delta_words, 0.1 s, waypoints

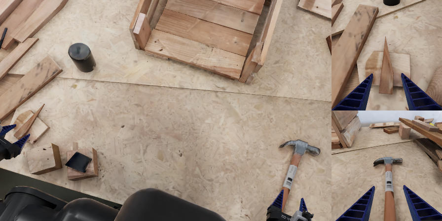R 387 1028 -9, 36 40 84, 92 0 -40, 61. L -490 1083 205, 42 64 64, 84 0 -55, 59. Camera 1120, 0 97 25, 100 0 0

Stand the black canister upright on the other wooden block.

R right 0 tipaway 0 open 1 L left 1 up 27 open 1
